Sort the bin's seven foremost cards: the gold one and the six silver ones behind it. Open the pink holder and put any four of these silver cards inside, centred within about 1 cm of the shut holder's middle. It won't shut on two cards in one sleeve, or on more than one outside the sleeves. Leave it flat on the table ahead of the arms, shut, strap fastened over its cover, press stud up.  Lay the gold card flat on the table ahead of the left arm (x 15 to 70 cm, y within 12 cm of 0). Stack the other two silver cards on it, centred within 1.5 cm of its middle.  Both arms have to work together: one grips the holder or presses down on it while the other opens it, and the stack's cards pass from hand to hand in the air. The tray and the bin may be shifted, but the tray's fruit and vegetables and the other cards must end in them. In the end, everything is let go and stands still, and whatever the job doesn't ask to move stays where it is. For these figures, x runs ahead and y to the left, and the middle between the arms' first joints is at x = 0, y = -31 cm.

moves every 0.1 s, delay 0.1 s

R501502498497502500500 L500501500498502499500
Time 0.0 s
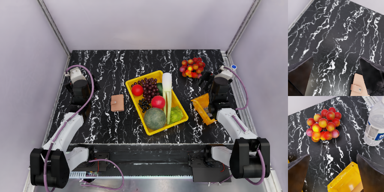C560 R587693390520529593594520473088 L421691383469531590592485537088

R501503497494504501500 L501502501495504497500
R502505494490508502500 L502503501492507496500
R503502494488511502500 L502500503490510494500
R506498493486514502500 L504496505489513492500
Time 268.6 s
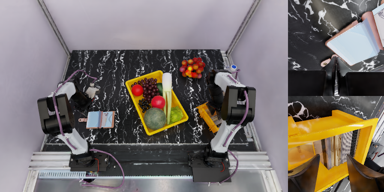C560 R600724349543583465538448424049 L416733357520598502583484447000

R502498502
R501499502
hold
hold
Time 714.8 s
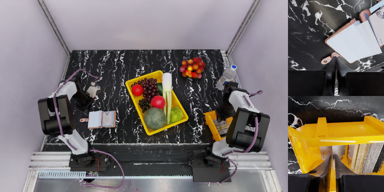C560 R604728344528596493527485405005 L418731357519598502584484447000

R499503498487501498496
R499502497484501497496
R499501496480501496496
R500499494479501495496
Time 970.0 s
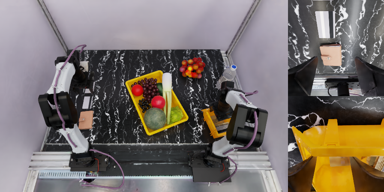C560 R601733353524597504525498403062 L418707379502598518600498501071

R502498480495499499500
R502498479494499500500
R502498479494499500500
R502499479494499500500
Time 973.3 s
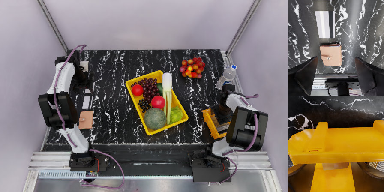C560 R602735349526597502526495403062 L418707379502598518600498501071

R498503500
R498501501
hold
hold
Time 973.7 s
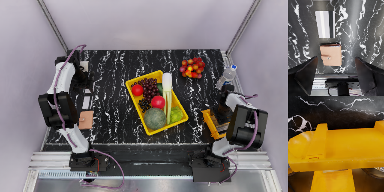C560 R602736348525597501526494404062 L418707379502598518600498501071

hold
hold
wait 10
R500499501501500500494
R501499501501500500494
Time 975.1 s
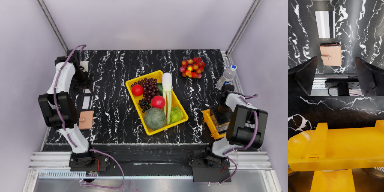C560 R602736348525597501526494404062 L418707379502598518600498501071

R501499501501500500495
hold
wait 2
R500499501501500499495
R500499501501500499495
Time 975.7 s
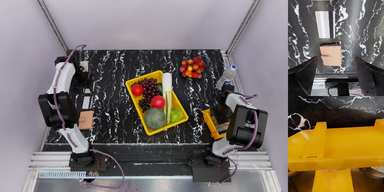C560 R601736348524597500526494404057 L418707379502598518600498501071

hold
R501499501501501499506
hold
R501499501500500499490
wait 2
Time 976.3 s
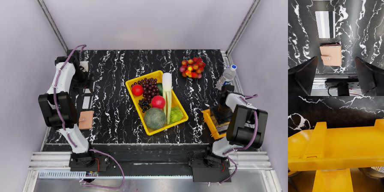C560 R601736348524597500526494404056 L418707379502598518600498501071

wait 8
R501495501
R501491501
R501487501
R501484502
R501483502
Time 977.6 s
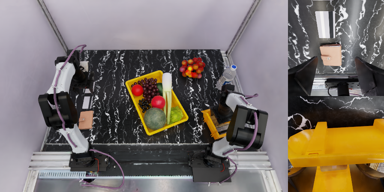C560 R602735348525597501525494403056 L418707379502598518600498501071

R500484500
R500484500
R499484500
R499488500
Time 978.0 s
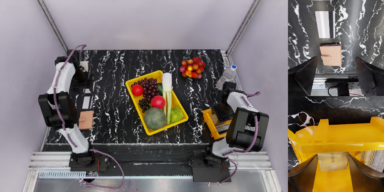C560 R602731349525597501525495403056 L418707379502598518600498501071

R499492500
R499496499
R500496500
R500496501
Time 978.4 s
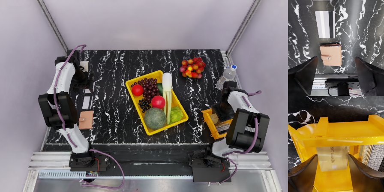C560 R602729348525597501525494403056 L418707379502598518600498501071

R500497501
R500497502
R500498501
hold
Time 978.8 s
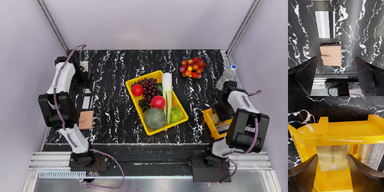C560 R602728348525597500525494403056 L418707379502598518600498501071

hold
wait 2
R500493500
R501486500
R501479499
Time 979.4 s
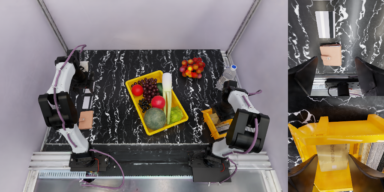C560 R602727349525597501525494403056 L418707379502598518600498501071

R501478497
R502484489
R503491482
R504497475497499501490
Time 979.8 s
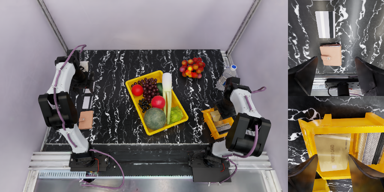C560 R602721349526597503525496403056 L418707379502598518600498501071

R507501471497499501490
R507506468496498502490
R505511465495498502490
R504512466494498503490
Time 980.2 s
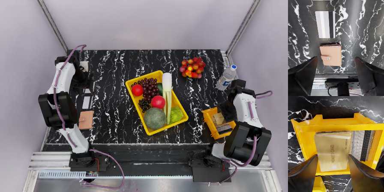C560 R605718342527596504524497403056 L418707379502598518600498501071

R502513467495498503490
R501514475496498503490
R498515481496498503490
R496517489496498504490
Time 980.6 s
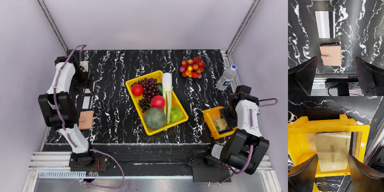C560 R607718336528596503524496403056 L418707379502598518600498501071

R496519492496498504490
R496519492496499504490
R496518492496499504490
R496517492496499504490
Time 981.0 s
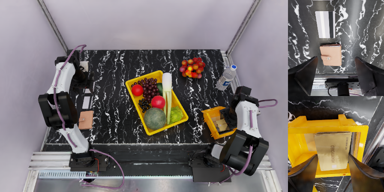C560 R607719336528596503525496403056 L418707379502598518600498501071

R496516492496499504490
R496516492496499504490
R496516492496499504490
R496514493497500504490
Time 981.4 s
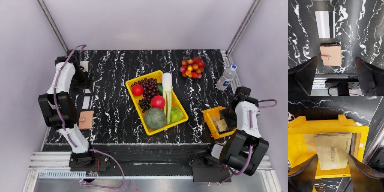C560 R607720335528596503526496403055 L418707379502598518600498501071

R496511494497500504490
R496510494497500504490
R496510494497500503490
R496510494497501503490
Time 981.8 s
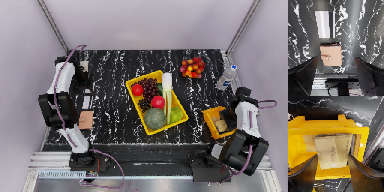C560 R607720335527596503526496404055 L418707379502598518600498501071

R496510494497501503490
R496510494497501503490
R496510494497501503490
R496510494497501503490
R496510494497501503490
R496510494497501503490
R496508496497501503490
R497505497497501503490
R497502498497501503490
R497500500497501503490
R496499500497501503490
R495498500498501503490
R493498500
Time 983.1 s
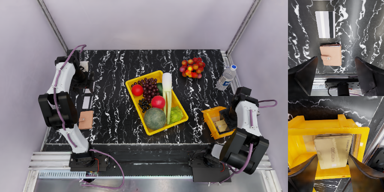C560 R607720335527596502526495404055 L418707379502598518600498501071

R491498499
R491498500
R492498500
R493498500
R493498500
R493498500
R494498500
R497498502
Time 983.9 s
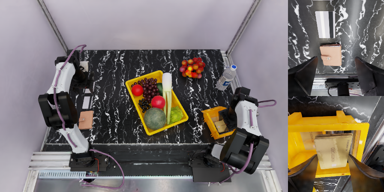C560 R605720334525597500525494404055 L418707379502598518600498501071

R500497503
R502497503
R503497503
R503497503
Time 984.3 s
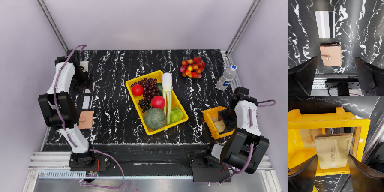C560 R604720334524597500525494403055 L418707379502598518600498501071

R503497503
R503497503
R502498503
R502498503
R501499502
R502499501
hold
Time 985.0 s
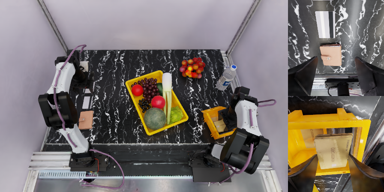C560 R604720335524597500525494403055 L418707379502598518600498501071

hold
R500502501
R500504501
R501506501
R501508500
R500510499
R499511498
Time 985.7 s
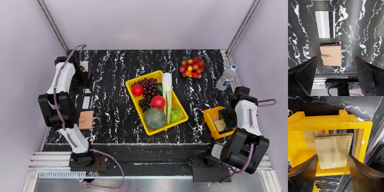C560 R605720336525597502525496403055 L418707379502598518600498501071

R499511496
R498511494
R498511493
R497510493
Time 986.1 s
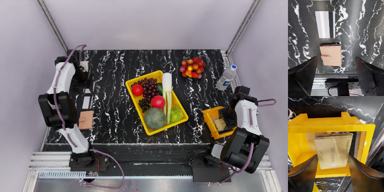C560 R605720337525597503525497403055 L418707379502598518600498501071

R497510493
R497510493
R497510493
R497509493
R497507493
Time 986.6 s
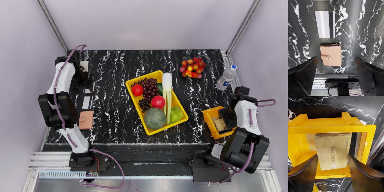C560 R605721337525597503525497403055 L418707379502598518600498501071

R497506492497500501490
R498504493
R498504493
R498504493497500501504
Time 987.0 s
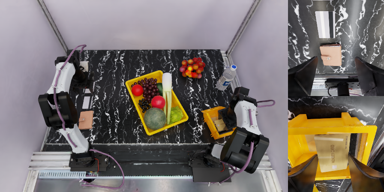C560 R605722337525597503525497403055 L418707379502598518600498501071

R497504494
R497504494497499501490
R497504493
R498504493
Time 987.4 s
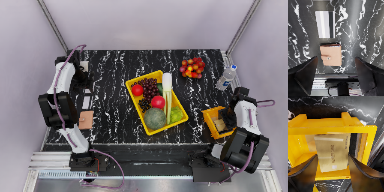C560 R605722337525597503525497403055 L418707379502598518600498501071

R498504493497500501504
R498504493
R497504494497499501490
R497502495
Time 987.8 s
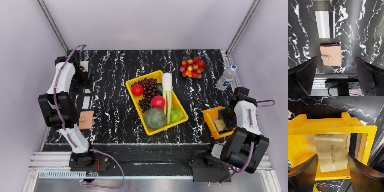C560 R605722337525597503525497403055 L418707379502598518600498501071

R497499496
R498498497497500501504
R498496498
R498496497496500500490
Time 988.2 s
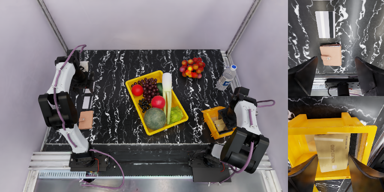C560 R605722337525597503525497403055 L418707379502598518600498501071

R499496497495500500490
R499496495494500499490
R500497494493500499504
R500497492493501499500
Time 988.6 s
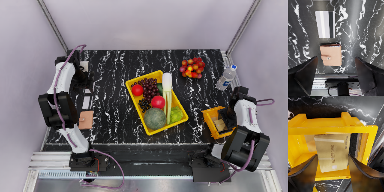C560 R605722337525597501526495404055 L418707379502598518600498501071

R500497491492501498490
R501497489492501498490
R501498488491501498490
R501498488492502498504
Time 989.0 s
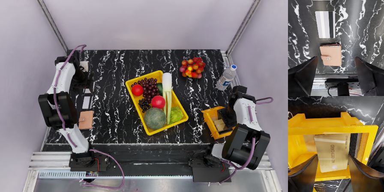C560 R605722337526597499527492404055 L418707379502598518600498501071

R501497488492502499500
R501497488493502499490
R501497488493502499490
R501497488493502499490
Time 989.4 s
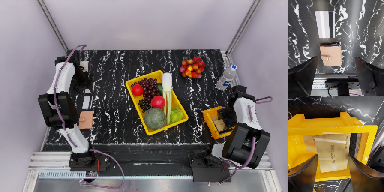C560 R605722336526596497526490404055 L418707379502598518600498501071

R501497492495501499504
R500497496
R500497500500501499490
R501497503
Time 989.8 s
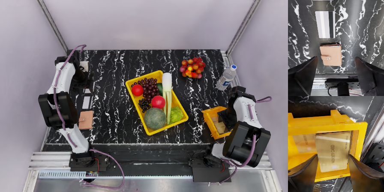C560 R605722332527596490525483405055 L418707379502598518600498501071

R501497506503500499504
R502497508504499499500
R502497508504499499490
R502497508504499499490
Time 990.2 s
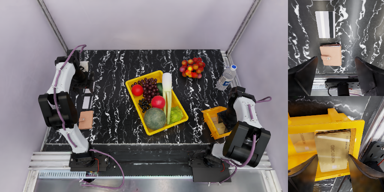C560 R605722332526596488525482405055 L418707379502598518600498501071

R502497507504500499504
R502498507503500499500
R501498505502500500490
R501499504
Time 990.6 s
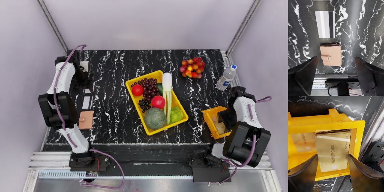C560 R605722332527596489525482405055 L418707379502598518600498501071

R501499503502500500504
R500500501
hold
R499501500500500500490
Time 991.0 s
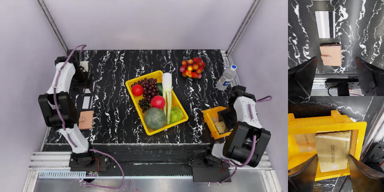C560 R605721333527596491525484405055 L418707379502598518600498501071

hold
R499501499500500501504
hold
R499502499500500501490
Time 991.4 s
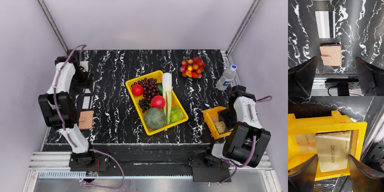C560 R605721333528596491525484404055 L418707379502598518600498501071

R499504499
R499505498500500501504
R498506498
R498506496499500501490
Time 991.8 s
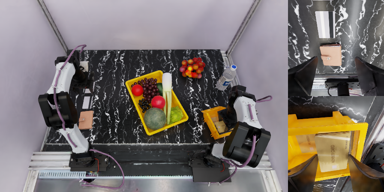C560 R605721334528596492525485404055 L418707379502598518600498501071

R497506495
R497506494498500501509
R497506494
R497505494
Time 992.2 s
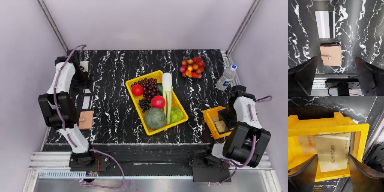C560 R606721334528596493525485404055 L418707379502598518600498501071

R498504495
R498502497
R499502497499500501514
R499502497
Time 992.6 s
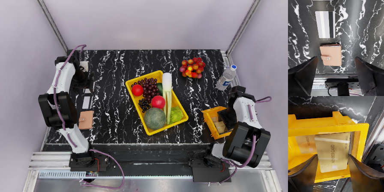C560 R605722334528596492525485404056 L418707379502598518600498501071

R499501498
R499500500499499500491
R500500499499499500491
R500500499499500500493
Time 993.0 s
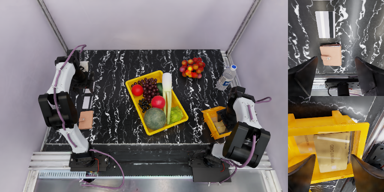C560 R605723333527596492525485404060 L418707379502598518600498501071

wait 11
R501499501499500499500
R500498502498500499500
R501497502496500499500
R501495502496500498500
